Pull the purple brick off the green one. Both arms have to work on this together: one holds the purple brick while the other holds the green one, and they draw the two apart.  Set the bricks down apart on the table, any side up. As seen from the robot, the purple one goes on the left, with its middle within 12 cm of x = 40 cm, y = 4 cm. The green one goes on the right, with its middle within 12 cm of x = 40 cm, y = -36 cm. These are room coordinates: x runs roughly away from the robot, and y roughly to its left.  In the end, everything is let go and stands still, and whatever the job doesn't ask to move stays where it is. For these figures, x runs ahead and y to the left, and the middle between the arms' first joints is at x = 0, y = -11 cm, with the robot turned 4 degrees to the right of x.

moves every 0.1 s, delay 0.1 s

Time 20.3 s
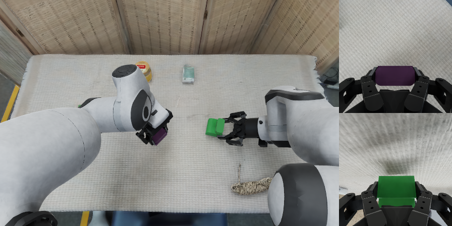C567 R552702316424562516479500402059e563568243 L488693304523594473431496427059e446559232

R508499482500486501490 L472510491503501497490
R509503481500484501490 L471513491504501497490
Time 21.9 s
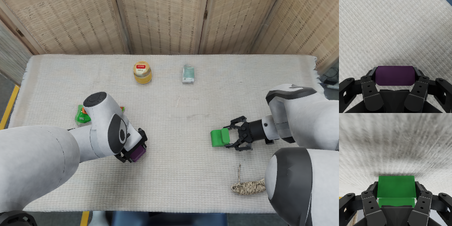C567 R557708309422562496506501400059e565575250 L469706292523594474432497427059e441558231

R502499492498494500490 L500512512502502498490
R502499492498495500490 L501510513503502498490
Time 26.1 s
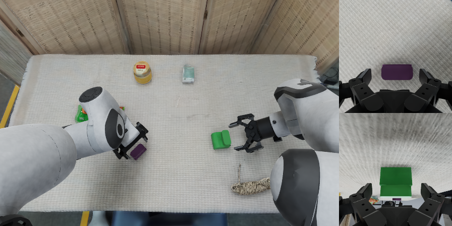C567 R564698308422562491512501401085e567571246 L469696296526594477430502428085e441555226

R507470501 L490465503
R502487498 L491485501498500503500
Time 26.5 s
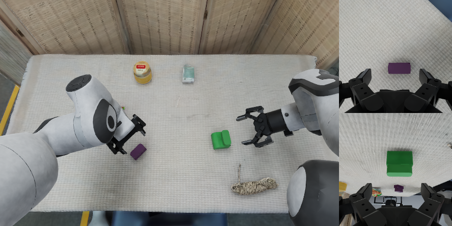C567 R566689310422562493511503401085e568567242 L469686297527594479431504428085e441552218

R499506494497500500500 L491507500496500503500
R500506495 L491506501497500503500
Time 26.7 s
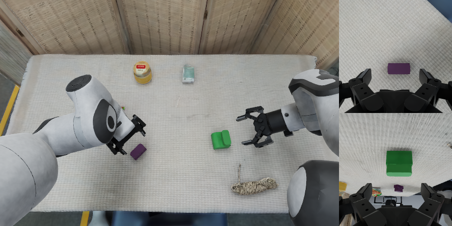C567 R566689309422562492511502401085e568567242 L469686297527594478430503428085e441552218

R500505497 L492506503497500503500
R500504499 L495505504
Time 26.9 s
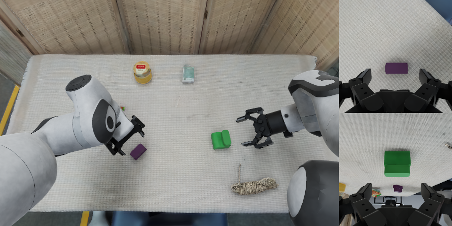C567 R566689308422562492511501401085e568567242 L467687296525594477430501428085e440552219

R501503500 L499503504
R501503501 L502501505
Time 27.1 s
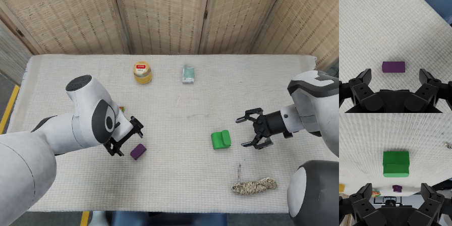C567 R566690308422561491511500401085e568567242 L466688296525594476431500428085e440552219

R502502502 L502500505
R502501502 L502499504
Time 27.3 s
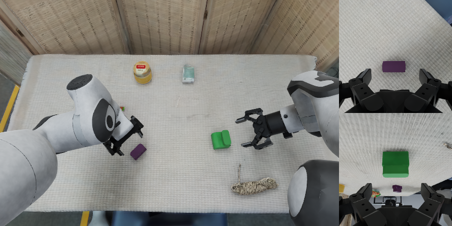C567 R566690307421561491511500401085e569567242 L466688297525594475431499428085e440553220

R501501502 L501499502
R501500503
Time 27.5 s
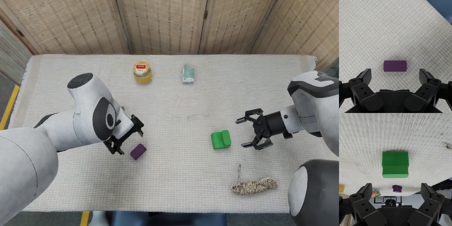C567 R566690307421561491511500401085e569567242 L467688297525594475431499428085e440553221

R501500503
R501500503
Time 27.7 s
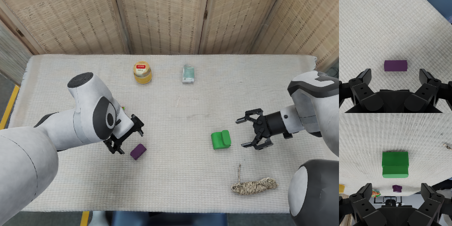C567 R566690307421561491511500401085e569567242 L467688297525594475430499428085e440553221

R501500502
hold
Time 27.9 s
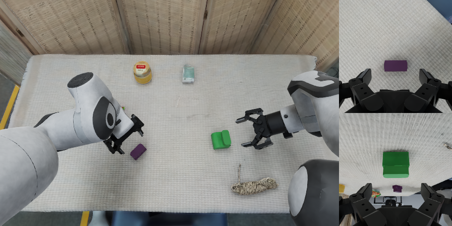C567 R566690308422561491511500401085e569567242 L467688297525594475430499428085e440553221

hold
hold
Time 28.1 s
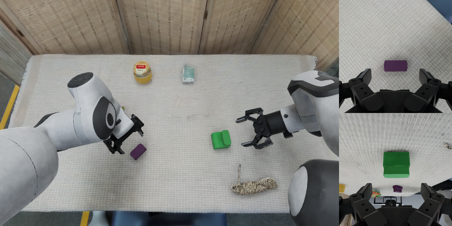C567 R566690308422562491511500401085e569567242 L467688297525594475430499428085e440553221

hold
hold
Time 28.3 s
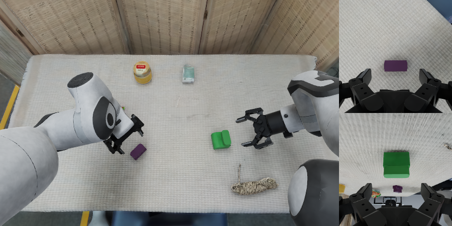C567 R566690308422562491511500401085e569567242 L467688297525594475430499428085e440553221

hold
hold
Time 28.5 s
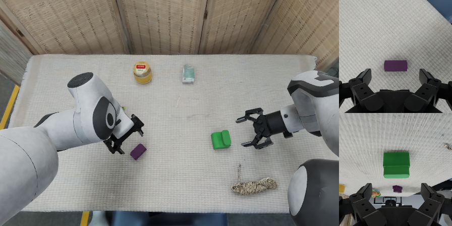C567 R566690308422562491511500401085e569567242 L467688297525594475430499428085e440553221

hold
hold
